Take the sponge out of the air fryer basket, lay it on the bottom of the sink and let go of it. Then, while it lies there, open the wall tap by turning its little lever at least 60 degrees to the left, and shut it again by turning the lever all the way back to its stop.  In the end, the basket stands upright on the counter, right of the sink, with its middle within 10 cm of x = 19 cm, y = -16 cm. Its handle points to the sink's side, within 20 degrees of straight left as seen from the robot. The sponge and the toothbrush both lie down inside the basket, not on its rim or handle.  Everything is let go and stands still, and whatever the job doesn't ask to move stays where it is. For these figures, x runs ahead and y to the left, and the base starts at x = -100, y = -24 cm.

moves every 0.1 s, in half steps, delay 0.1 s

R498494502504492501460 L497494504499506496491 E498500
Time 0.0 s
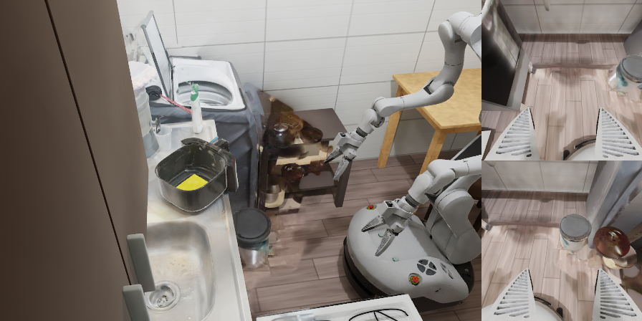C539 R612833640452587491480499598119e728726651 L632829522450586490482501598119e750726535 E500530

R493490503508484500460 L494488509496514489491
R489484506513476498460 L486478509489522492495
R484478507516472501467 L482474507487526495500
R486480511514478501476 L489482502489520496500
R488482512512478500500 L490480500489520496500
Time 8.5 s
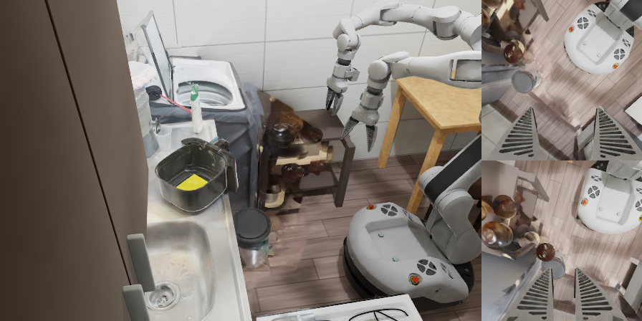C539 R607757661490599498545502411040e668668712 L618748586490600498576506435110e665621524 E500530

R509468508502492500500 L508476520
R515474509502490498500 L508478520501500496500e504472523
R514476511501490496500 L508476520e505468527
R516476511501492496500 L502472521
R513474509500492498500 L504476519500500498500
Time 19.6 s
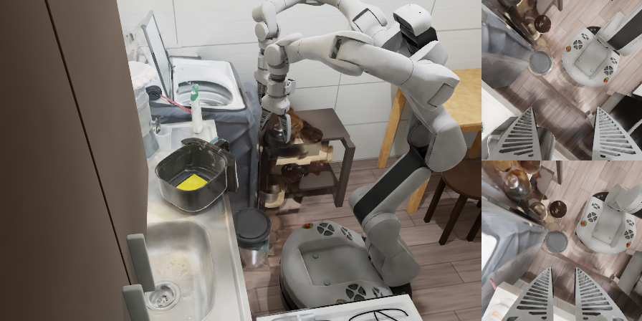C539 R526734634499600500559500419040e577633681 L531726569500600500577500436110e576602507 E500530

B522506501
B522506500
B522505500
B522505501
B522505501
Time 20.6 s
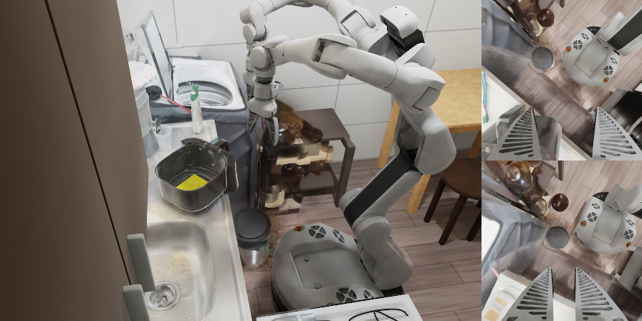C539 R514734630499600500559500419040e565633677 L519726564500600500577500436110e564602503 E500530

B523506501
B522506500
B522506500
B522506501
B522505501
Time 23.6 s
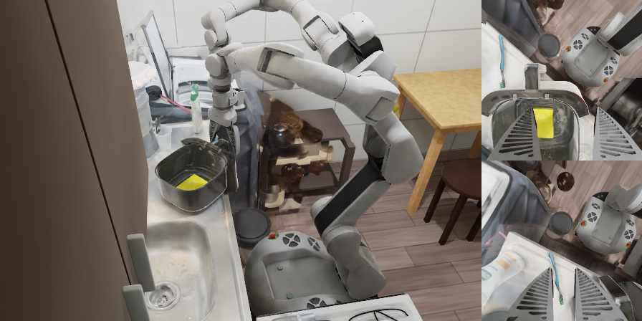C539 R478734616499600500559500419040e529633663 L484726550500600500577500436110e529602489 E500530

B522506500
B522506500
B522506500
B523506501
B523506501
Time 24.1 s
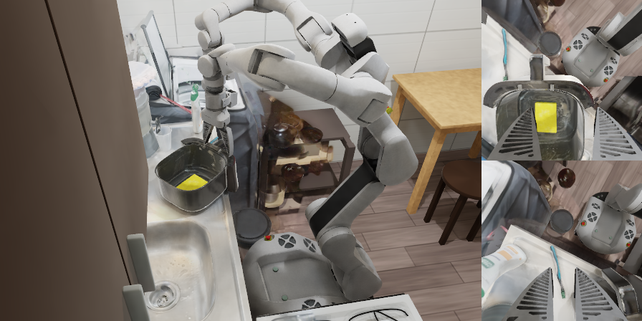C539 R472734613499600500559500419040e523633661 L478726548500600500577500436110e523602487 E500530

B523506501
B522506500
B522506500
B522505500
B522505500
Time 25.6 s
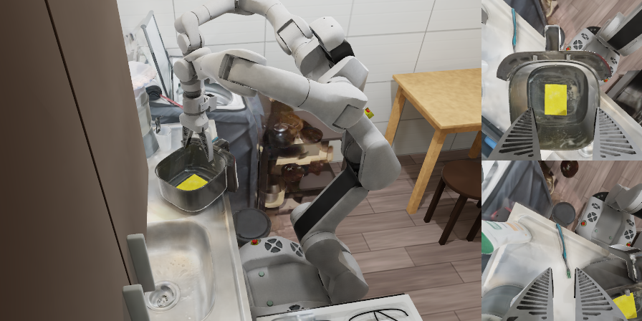C539 R454734606499600500559500419040e505633654 L460726541500600500577500437110e505602480 E500530

B522505501
B522505500
B522506500
B523506501
B523506501
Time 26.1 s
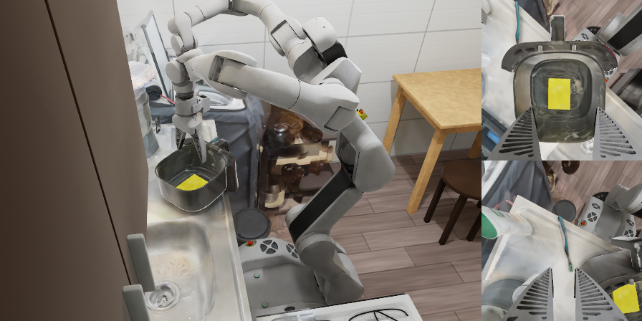C539 R448734604499600500559500419040e500633651 L454726539500600500577500437110e499602477 E500530

B523506500
B523506500
B517505500
B512504500
B508503500
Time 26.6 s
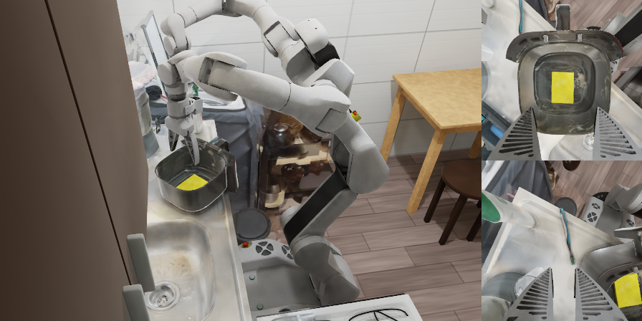C539 R442734602499600500559500420040e494633649 L448726537500600500577500437110e494602475 E500530

B505503500
hold
hold
hold
E499559
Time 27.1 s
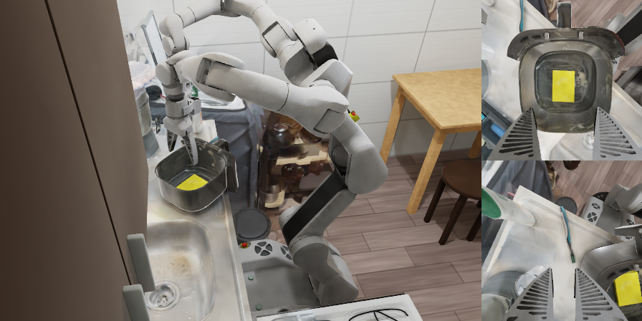C539 R441734601499600500559500420040e493633649 L447726536500600500577500437110e492602475 E500531

E499559
E500524
hold
hold
L501546506e486526509
L506646520e458582534
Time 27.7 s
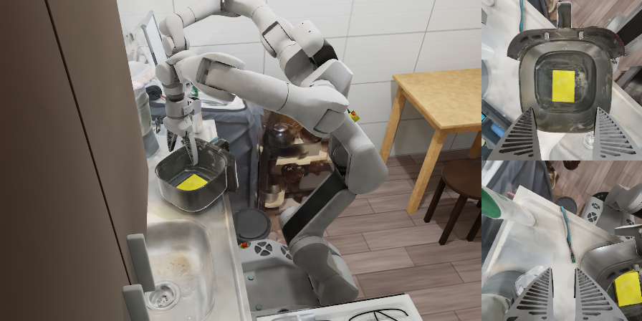C539 R441734601499600500559500420040e493633649 L447728536500600500577500437110e491605475 E500541

L524722532498504498500e444630554
L542690533499506496500e459618549
L532594521e483560523
L511526506
L498504500
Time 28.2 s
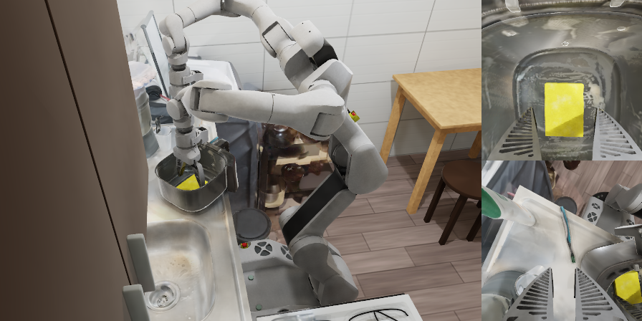C539 R441734601499600500559500420040e493633649 L451762542501600500576499435110e484624483 E500541

L496502499
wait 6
L500514500e498508500
L500538500e495524505
L504544501e494528507
L505524503e497514504
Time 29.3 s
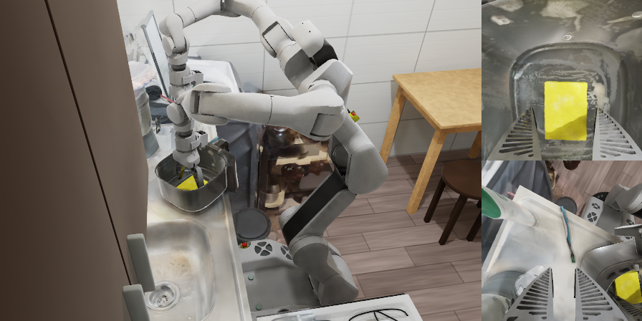C539 R441734601499600500559500420040e493633649 L450767541500600500576499435110e483626484 E500541

L505506503
hold
hold
hold
hold
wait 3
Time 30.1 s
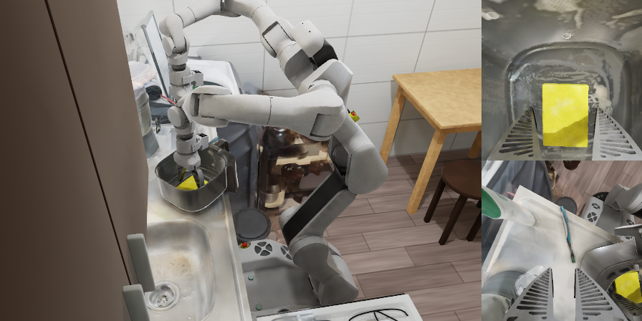C539 R441734601499600500559500420040e493634649 L451769542501600500576499435110e483628485 E500541

hold
R503508505502498500500e500500500
R509530516504496499500e505508503
R519558528504496499500e514520511
R532584531502494498500e527532518
R540590523500488500500e533538519
R545590511498486500500e535538518
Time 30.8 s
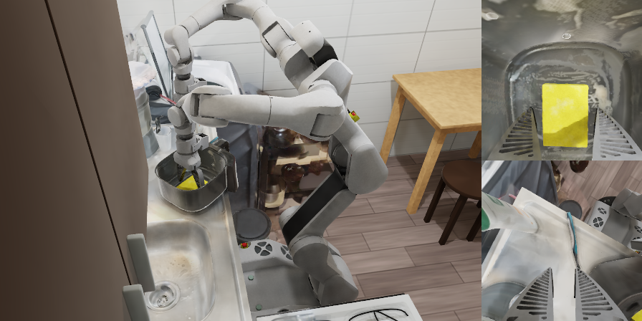C539 R446747608500600504563503423040e496638651 L451769542501600500576499435110e483628485 E500541

R547584498496484499500e534538515
R548574487494484499500e532534513
R545558481494486499500e527528510
R530534484494492499500e517516506
R516514491e510506502
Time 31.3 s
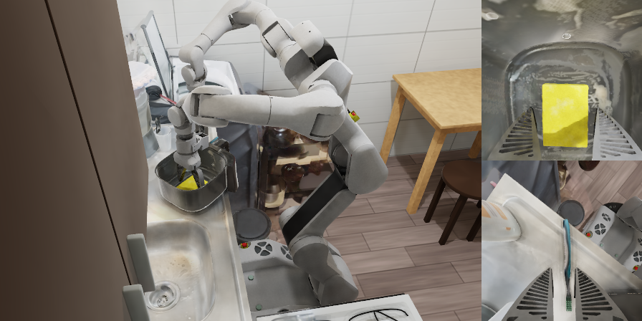C539 R456766608500600501573501432040e503645654 L451769542501600500576499435110e483628485 E500541

R499500496
hold
hold
hold
R498512498e494498499
R497530495500498500500e485494495
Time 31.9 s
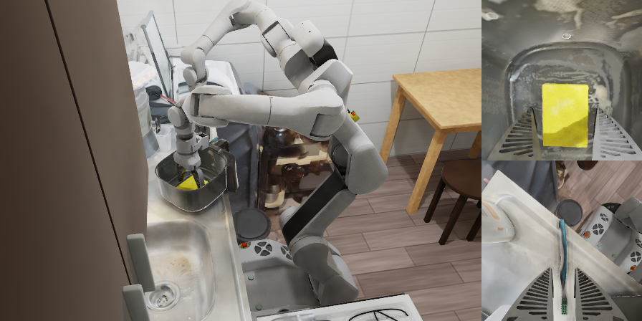C539 R457767607500600500573500432040e504646654 L451769542501600500576499435110e483628485 E500541

R498534498e481496494
R504522501e491498496
R500508502
R495500503
R495500503
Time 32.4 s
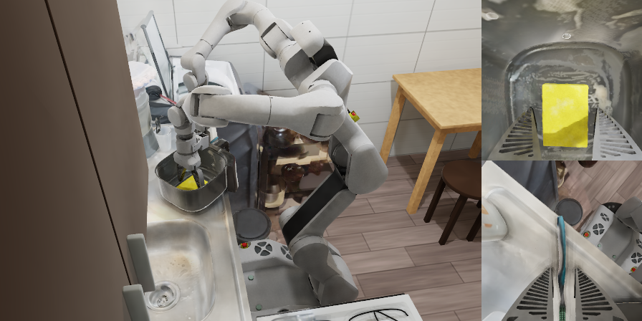C539 R457772606500600500574499433040e501645653 L451769542501600500576499435110e483628485 E500541

R498500502
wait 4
R500500500500500500495 L500500500500500502495
R500498500500500500495 L500500500500500502495
R500498500500500500490 L498498498500500500490
R500500500500500500490 L498498500500500500490
R500500500500500500490 L500500500500500500490
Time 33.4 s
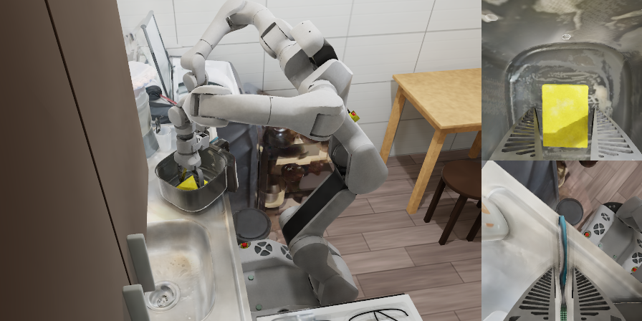C539 R457772607500600500574500433029e501645653 L451768542500600500576500435099e483628485 E500541

R500498500500500500490 L500500500500500500490
R500500500500500500490 L500500500500500500490
R500500500500500500491 L500500500500500500490
R500500500500500500493 L500500500500500500490
R500500500500500500494 L500500500500500500490
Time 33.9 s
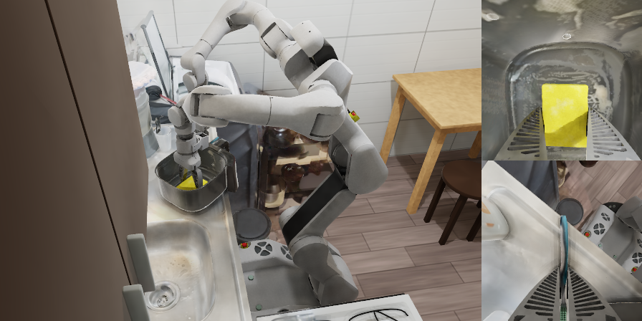C539 R457772607500600500574500433011e501645653 L451768542500600500576500435079e483628485 E500541

R502500500500500500495 L500500500500500500490
R502500500500500500495 L500500500500500500490
R502500500500500500495 L500500500500500500490
R502500500500500500505 L502500500500500500495
L502500500500500500495
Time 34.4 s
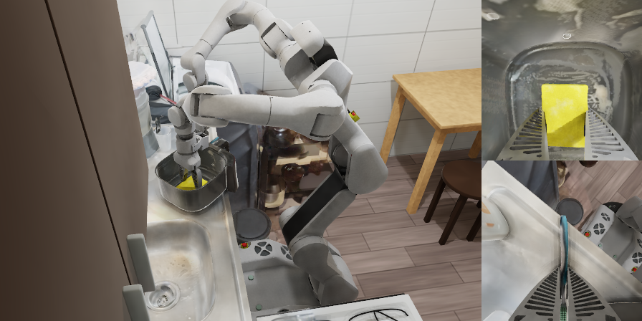C539 R457772607500600500574500433010e501645653 L451768542500600500576500435073e483628484 E500541

L502500500500500500495
L500500500500500500505
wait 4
L495474495500496500500e504482493
L485410485500488500500e513442476
L480338477500478502500e529396459
L485298472499474504500e547374451
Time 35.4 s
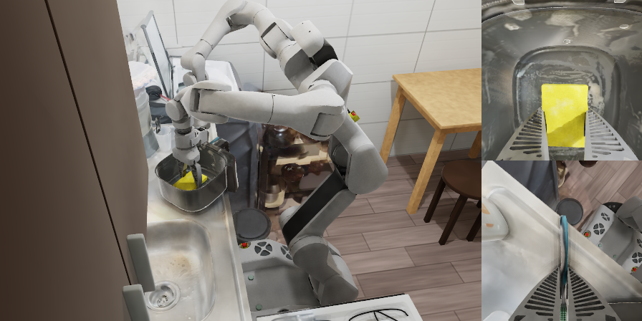C539 R457772607500600500574500433010e501645653 L451757540502600500580499439073e484622482 E500541

L499308473499478504500e555384454
L502366480499486504500e545420469
L500440490e523462486
L498484498
L502496500
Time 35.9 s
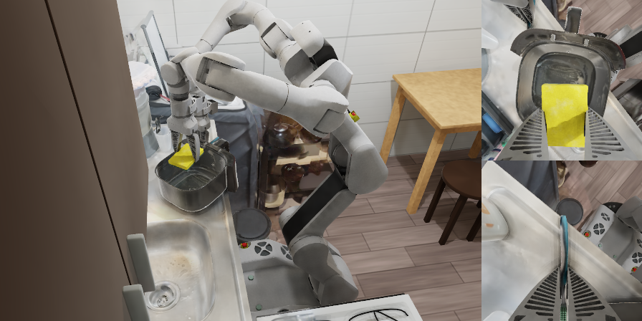C539 R457772607500600500574500433010e501645653 L451726536500600500587500450073e493602473 E500541

L502496500
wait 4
L488500487e502500490
L456502446501496504500e503498466
L420504385500492510500e510498435
L401506330498488512500e517500408
L409512289498486510500e528504387
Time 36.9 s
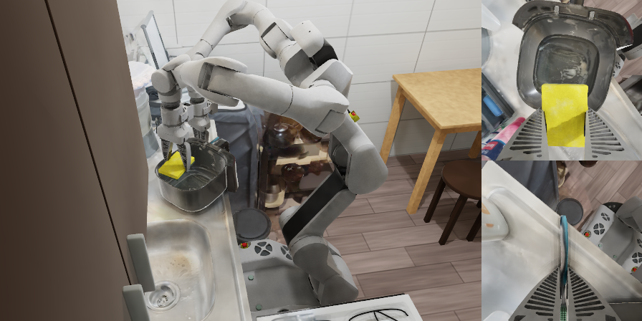C539 R457772607500600500574500433010e501645653 L441727519497600499589502454073e495602464 E500541

L439522263499486506500e542510376
L479534257500486502500e553518372
L519546273502488498500e565526377
L551554304505490495500e568532390
L568554349508492493500e566532410
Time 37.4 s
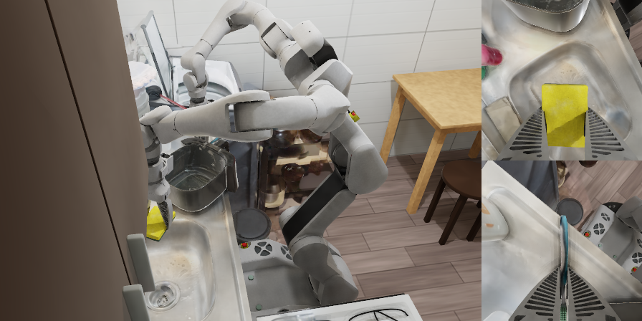C539 R457772607500600500574500433010e501645653 L435737461496600497593502464073e505606436 E500541

L566548397508496493500e554528436
L542530443e534518462
L515510479e515508485
L501500494
L499500496
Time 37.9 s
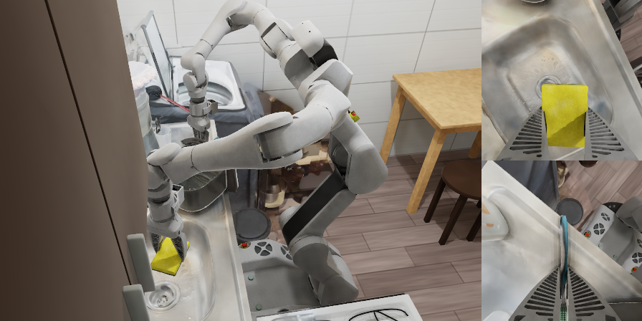C539 R457772607500600500574500433010e501645653 L447745442501600501595500467073e515611423 E500541

L499500496
hold
hold
hold
hold
hold
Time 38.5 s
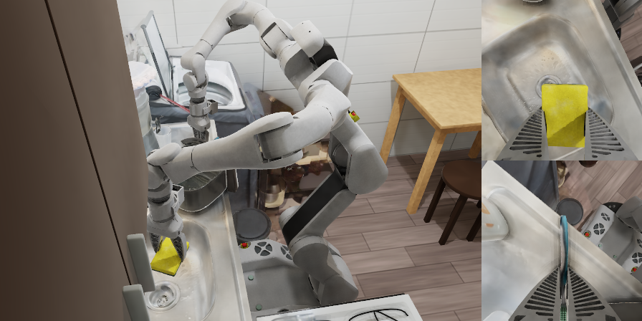C539 R457772607500600500574500433010e501645653 L447745442500600500594500467073e514612423 E500541

L496514497e493506503
L489546492500498500500e474524507
L485594483e453550511
L486636479498498498500e437578518
L493664482e432598523
L509680488e437612526
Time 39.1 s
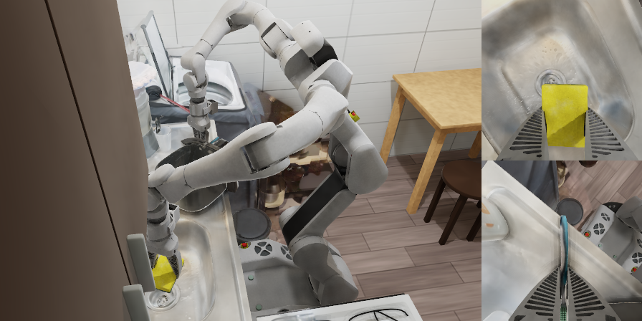C539 R457772607500600500574500433010e501645653 L441765438499600500595501468073e506622426 E500541

L524680495e447618528
L533664501e461612529
L535632507501504496500e475592523
L529584508e487560516
L517538508e494526507
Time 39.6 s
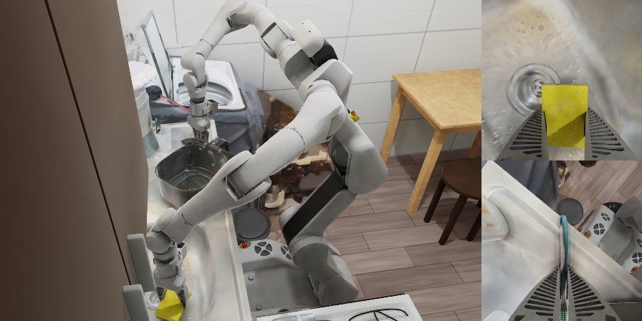C539 R457772607500600500574500433010e501645653 L445801436500600500594500467073e496645431 E500541

L503510505
L499502504
L499500504
L499500504
L499502504
L499502504
hold
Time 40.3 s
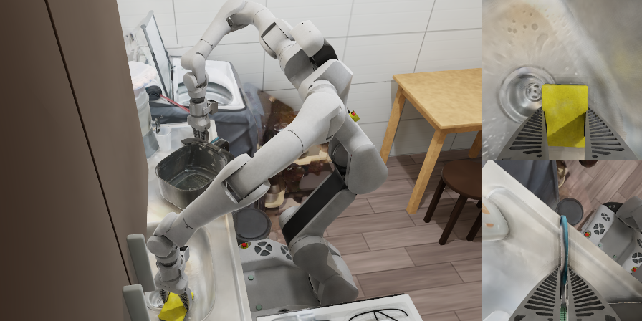C539 R457772607500600500574500433010e501645653 L446804436500600500594500467073e495648432 E500541

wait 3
R498494500e500496500
R495480497502504500500e498490500
R491460494502508500500e496480499
R483440492502510502500e496468499
R483426494502512502500e500460500
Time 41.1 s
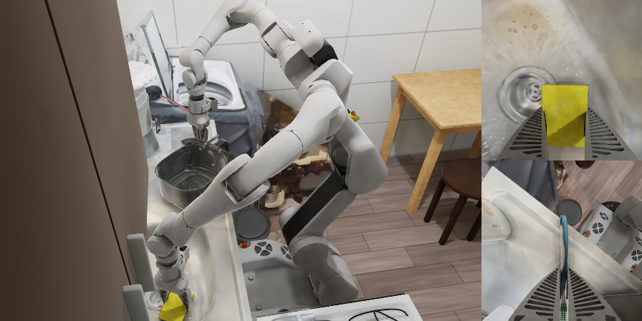C539 R457766606500600500571500430010e501643653 L446804436500600500594500467073e495648432 E500541

R483414492502512502500e502454498
R486406491502514502500e504452499
R489402492501512504500e510450500
R495404493499510504500e514452501
R498408489499510504500e514456501
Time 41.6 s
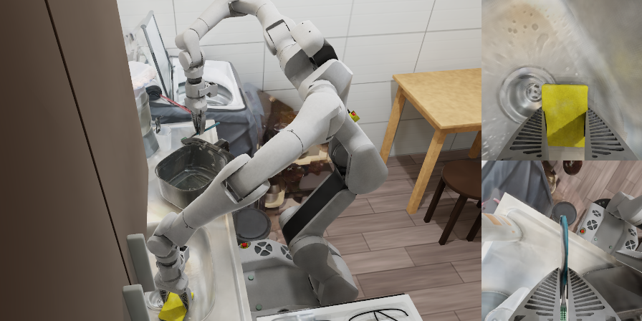C539 R456745603501600501563500422010e501632653 L446804436500600500594500467073e495648432 E500541

R498422489500508502500e513464499
R499442494e508472500
R498462498500502502500e508482500
R496482499e506490501
R500494500
